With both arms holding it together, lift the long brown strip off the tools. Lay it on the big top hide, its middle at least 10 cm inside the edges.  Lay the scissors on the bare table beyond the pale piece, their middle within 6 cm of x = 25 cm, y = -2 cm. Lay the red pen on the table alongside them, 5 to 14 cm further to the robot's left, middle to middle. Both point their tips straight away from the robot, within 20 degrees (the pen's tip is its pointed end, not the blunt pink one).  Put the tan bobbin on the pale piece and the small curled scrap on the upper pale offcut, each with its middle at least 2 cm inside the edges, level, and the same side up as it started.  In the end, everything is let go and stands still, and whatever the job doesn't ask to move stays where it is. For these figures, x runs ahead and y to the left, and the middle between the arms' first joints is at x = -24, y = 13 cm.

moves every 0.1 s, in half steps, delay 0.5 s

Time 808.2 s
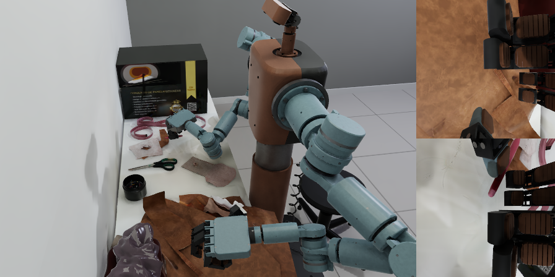C534 R457724581508599508530505405010e534683584 L505697410506597525408515463060e610648361

R463502389498446500500
R469512404498460500500
R473516422498472500500
R482524448500484500500
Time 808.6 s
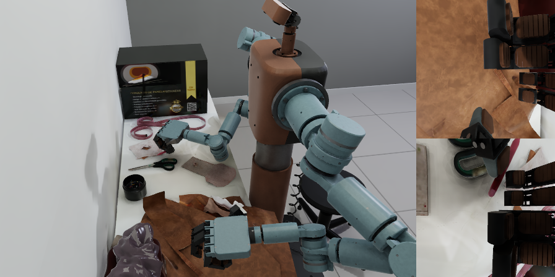C534 R449725550506600508570501429010e534682583 L505697410506597525408515463060e610648361

R488528464
R492526479
R496518485
R499510494
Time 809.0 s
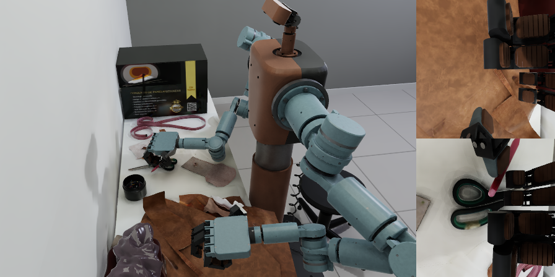C534 R442729532504600507587500450010e530679581 L505697410506597525408515463060e610648361

hold
R500498500500500500508
R500498500500500500508
R500494500500500500511
